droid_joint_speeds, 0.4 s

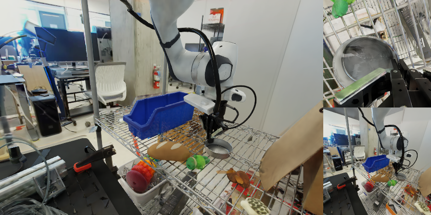R joints 8 56 -4 -84 4 140 15, 704 61 30, 0 0 -100, 22 98 -1, 8. Camera 226 -239 352, 58 74 -35, 80 -60 4

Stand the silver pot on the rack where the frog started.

[0.01, -0.31, -0.01, -0.13, -0.01, -0.17, 0.00, 1.00]
